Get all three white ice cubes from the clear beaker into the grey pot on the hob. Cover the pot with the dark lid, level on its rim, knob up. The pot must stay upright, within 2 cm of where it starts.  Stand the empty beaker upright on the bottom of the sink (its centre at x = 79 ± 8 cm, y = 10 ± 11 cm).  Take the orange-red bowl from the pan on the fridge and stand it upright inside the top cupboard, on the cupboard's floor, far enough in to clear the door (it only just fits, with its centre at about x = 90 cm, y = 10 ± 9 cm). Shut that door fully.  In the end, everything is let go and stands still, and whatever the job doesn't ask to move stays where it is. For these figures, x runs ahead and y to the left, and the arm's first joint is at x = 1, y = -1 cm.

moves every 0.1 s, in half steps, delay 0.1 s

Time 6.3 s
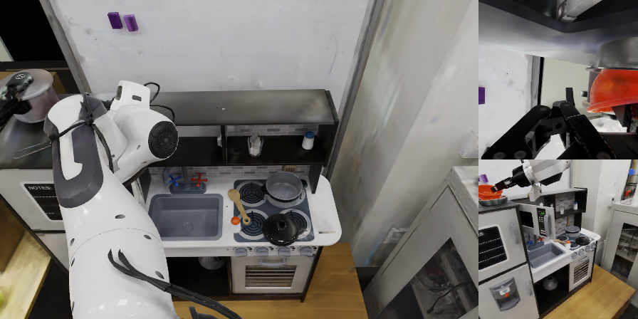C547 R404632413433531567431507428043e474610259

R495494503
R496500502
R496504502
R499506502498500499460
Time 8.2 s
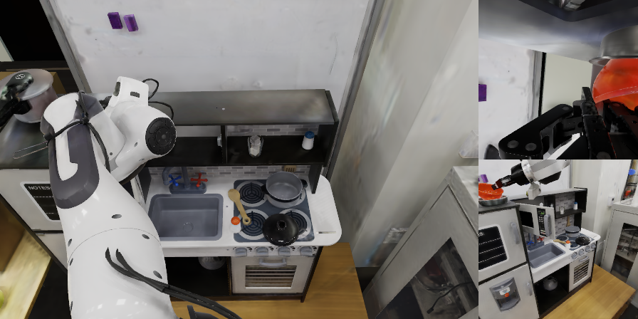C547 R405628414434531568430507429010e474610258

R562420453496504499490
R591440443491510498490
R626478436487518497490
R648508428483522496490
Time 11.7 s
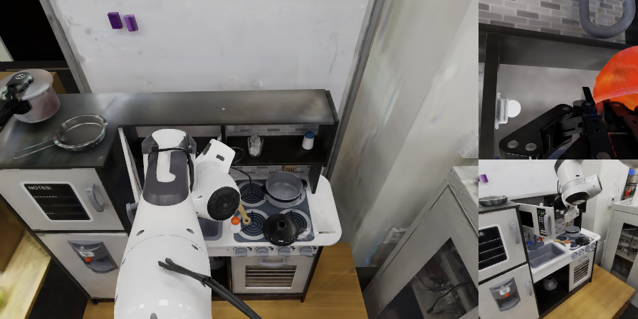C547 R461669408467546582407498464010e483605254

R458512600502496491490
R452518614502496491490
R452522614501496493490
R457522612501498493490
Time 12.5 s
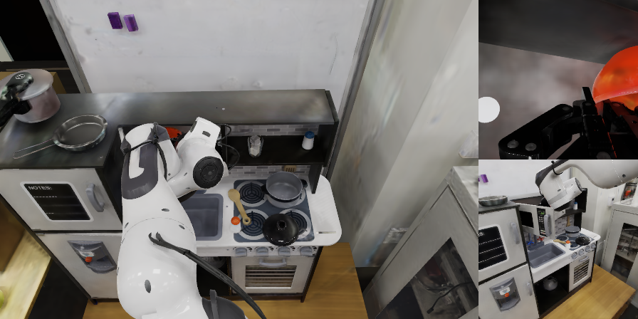C547 R453672431468546583408505462010e477620269

R486506523
R486506514
R487508510
R487508510
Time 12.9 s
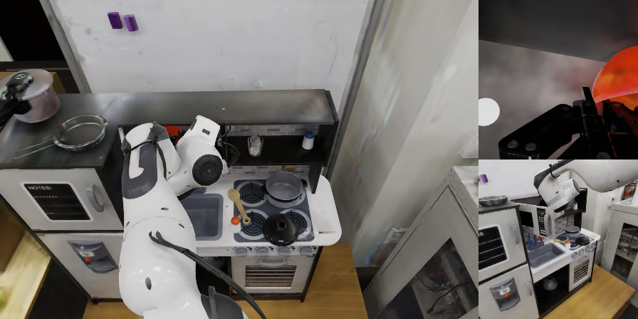C547 R453672432468545583408505462010e476623271

R489508507497498500520
R492508506497500500520
R495506503499500502519
R499504502500500500510
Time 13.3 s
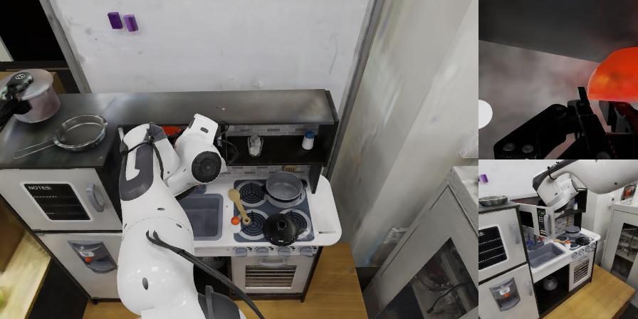C547 R451673433467547582408505461028e475624272

hold
R504498498
R504496498
R504498498
R504498498
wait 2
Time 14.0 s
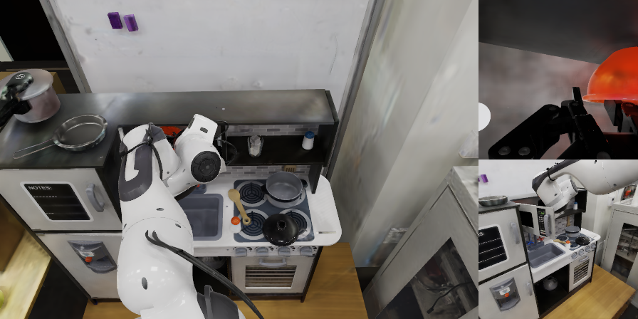C547 R452673434467547582408505461029e475624272

hold
R503494490
R505488481
R515476463
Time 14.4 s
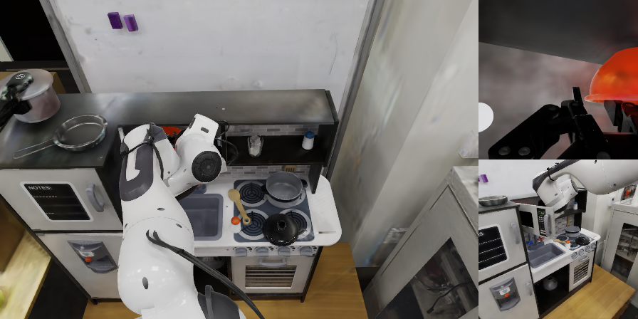C547 R452673434468547582408505461029e475623271

R523464444
R527456414
R531450388
R530450361
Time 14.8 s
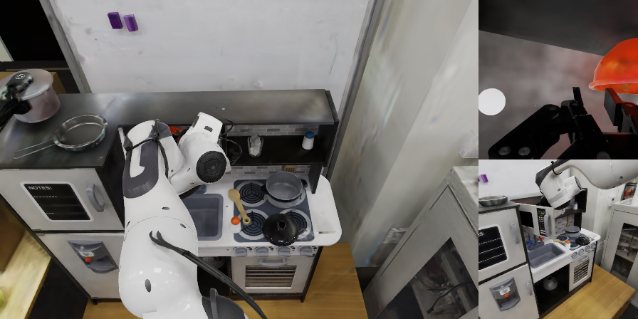C547 R456667429467545583408505461029e478617266

R527452338
R527454323
R529458314
R522476352494498498500
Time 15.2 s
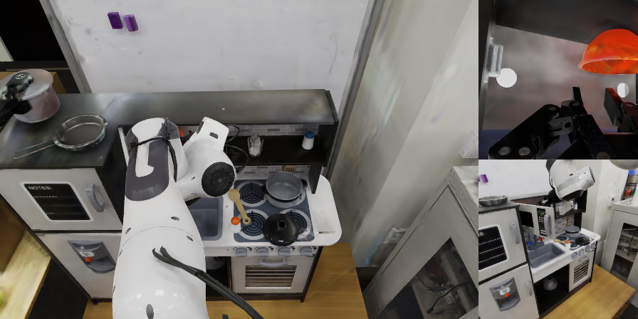C547 R460658412467544583408505461029e482604253

R514492392
R508508431
R503518459
R502520473
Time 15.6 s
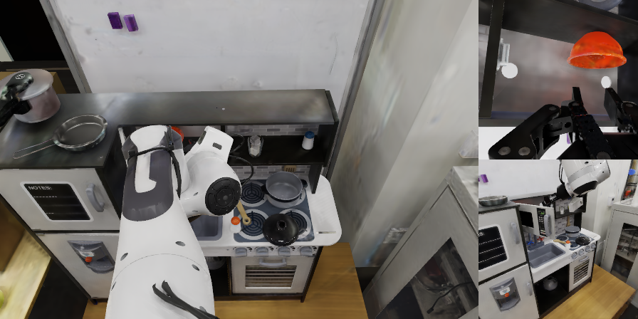C547 R461655401466545582408504460029e485597243

R503516481
R503508484
R503498490
R504494493
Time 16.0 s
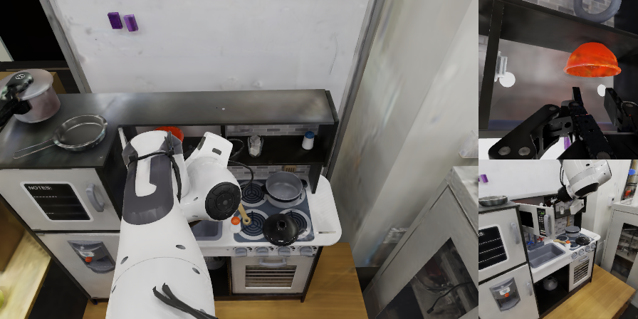C547 R461658399466547582409505460029e486597242

R503494497
hold
hold
R500502503
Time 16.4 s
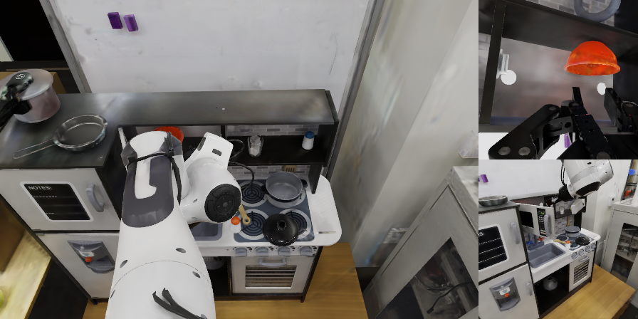C547 R462657398467547582408505460029e486596241

R499502504
R486488491498494499495
R473474480494488498495
R443444453489476494485
R416422425484464494488
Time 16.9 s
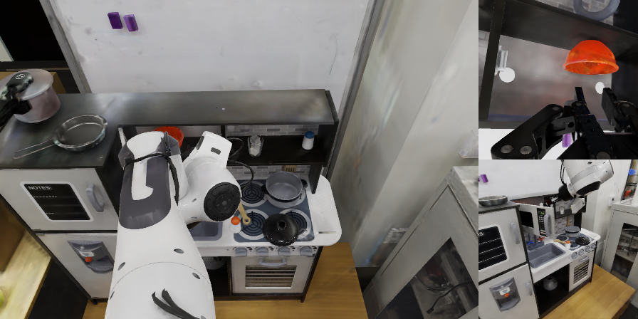C547 R460654397465548580410507457021e487595238

R399410403478460495481
R396412390474458494490
R394438386469468490488
R393464388465478486500
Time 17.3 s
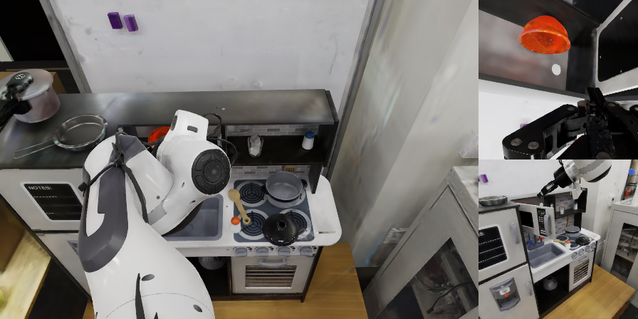C547 R443638385451555567422507438002e489592229

R383496393461488481500
R374514398458496478500
R397544417464500481500
R423562439470504483500
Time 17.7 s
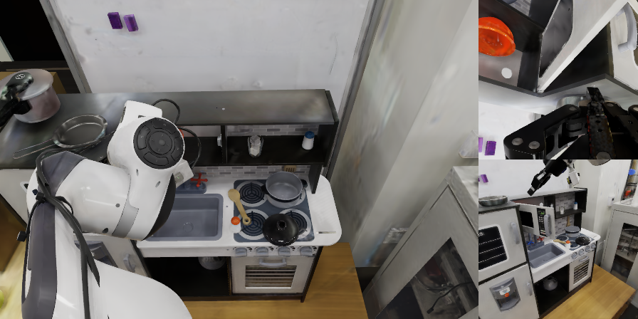C547 R423637369452569554427503431000e489590223

R470596470479506488500
R503624490485506490500
R534600510489508494500
R551560524495510496500
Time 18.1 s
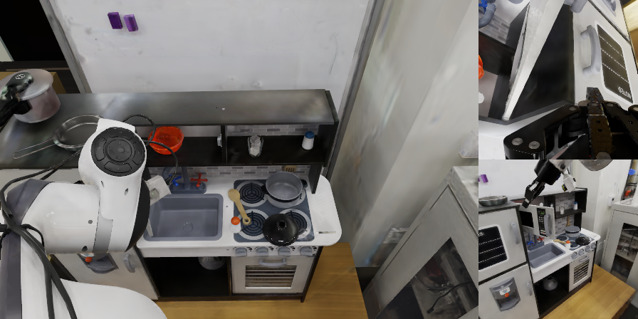C547 R419650364455575548427500432000e488590223

R581518541498512499500
R606492551500514500500
R622488562502522501500
R626490568503528503500
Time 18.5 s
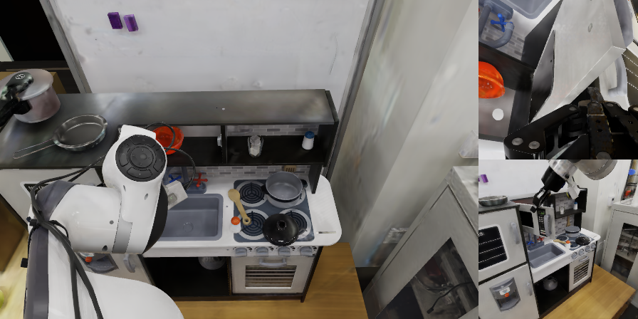C547 R432652370459576551423501437000e489591224

R620494578503534503500
R611498589505536504500
R596510603502538504500
R588522617502540504500
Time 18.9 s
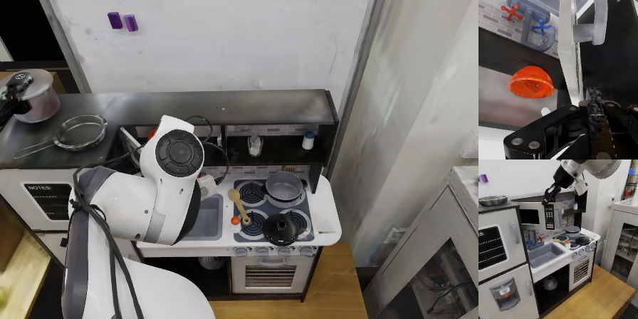C547 R449650379466573560414501449000e490591227

R575534632502540501500
R567542644502540501500
R554546654503540500500
R546546660504542501500
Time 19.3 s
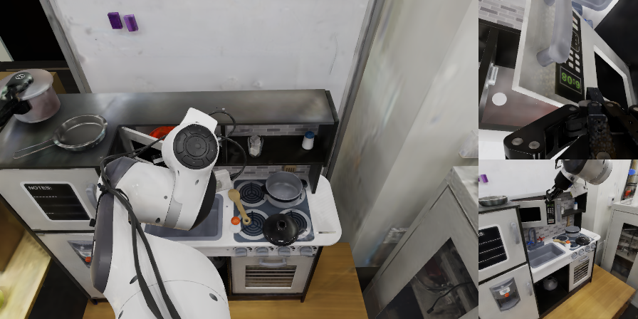C547 R460654394476571566406500465000e488595238

R529534628503532500500
R512522593501522498500
R500508560501512498500
R498498540501508498500
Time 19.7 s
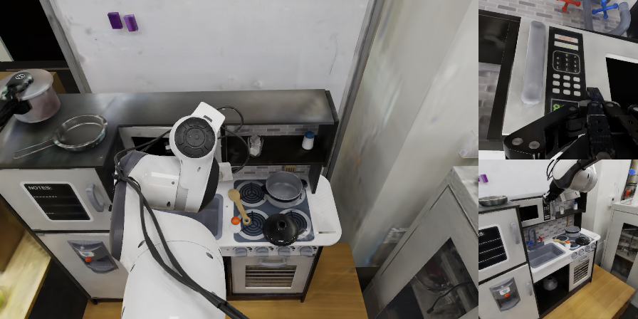C547 R463659407483570569403499476000e486600248

R501496530500506497500
R502500525500506497500
R504504524498506496500
R504508524497506497500
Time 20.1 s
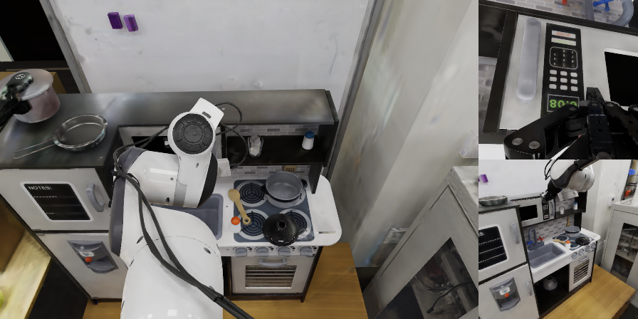C547 R463657409482569570403499476000e485601250

R505508525497506497500
R504510527497506497500
R510508498497506497500
R514508470497506497500
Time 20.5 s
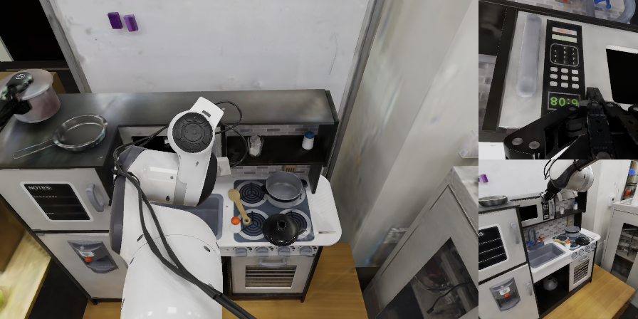C547 R463657410483569570403499476000e485601250

R525506422497506497500
R535502376497506497500
R564506382497506497516
R590510403497506497516
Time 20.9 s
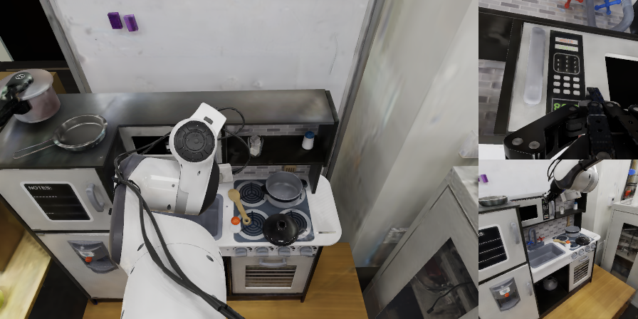C547 R466657401484569571402500478002e487598245

R625520458497506497536
R650528507498506499526
R662534546498506499540
R660538567498504499536
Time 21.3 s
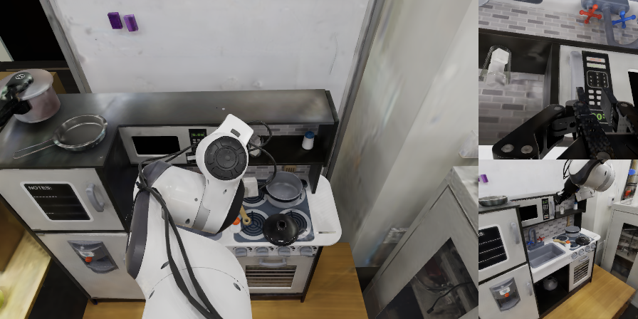C547 R486658397486569572402500481031e492595239

R650538585498502499540
R641536599497500500535
R593528582497498500526
R547520562499496502517
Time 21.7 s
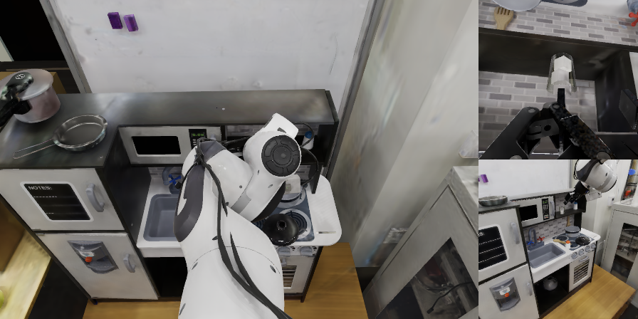C547 R510662405489569572401501484068e495599246

R505512544499496502507
R484504528
R483502520
R492502516
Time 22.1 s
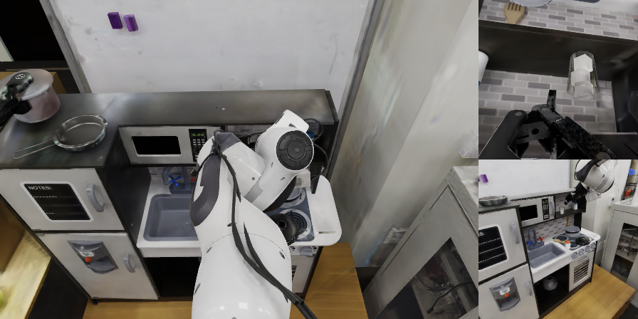C547 R511663409488568572401501483075e496601251

R497506513
R501506508
R503506505
R506504502
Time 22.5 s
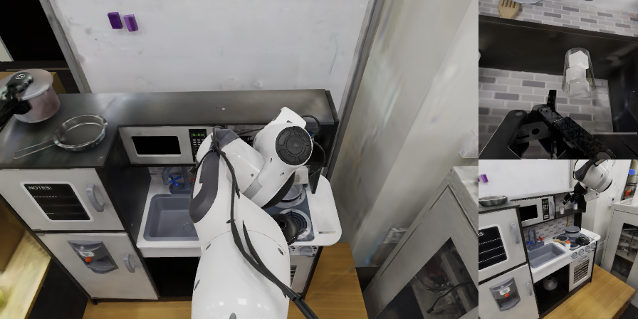C547 R510664411487569571402501482075e496602253

R506500499
R503498497
R500498497
R498498496
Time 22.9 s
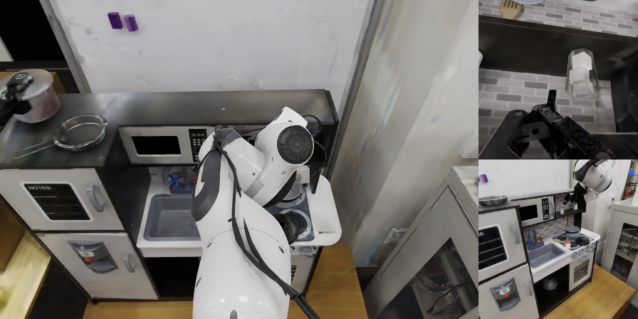C547 R511664411487569571402501482075e496603253

R498500496
R498500496
R498500496
R498500496
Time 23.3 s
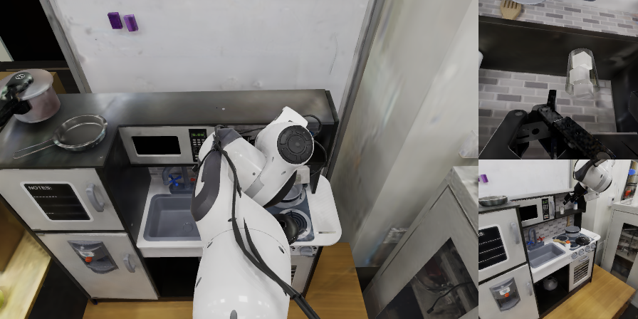C547 R511664411487569571402500482075e496603254

R498500496
R498500496
R498500496
R501500496
R501500496
R501500496
R501500496
R498500496
R497514516
R495530537504500501500
R493544559
R493554577507500501500
R494554589508500499500
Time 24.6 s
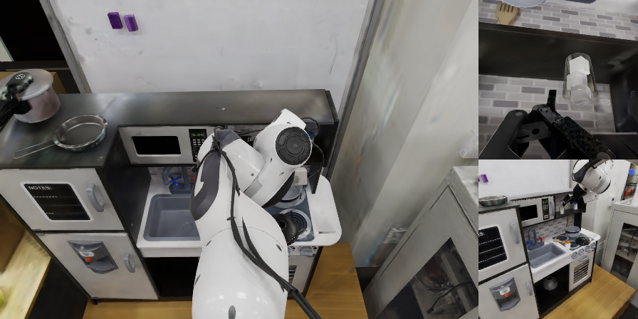C547 R510668413487570570402499483075e496605256

R497550591510500498500
R503534575510498498500
R506516559510500498500
R508502543510500498500
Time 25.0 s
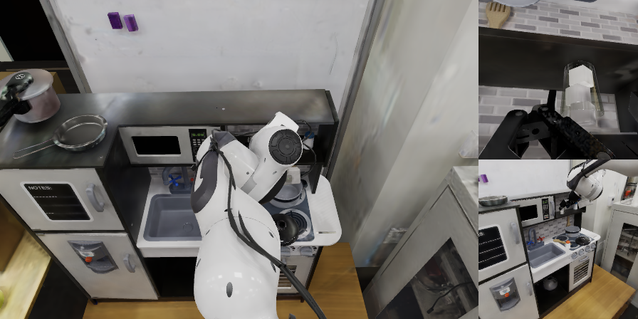C547 R508675420487570571402499483075e496610263

R510494535510500498500
R510494529508498499500
R508496528508498499500
R508500522506498499500
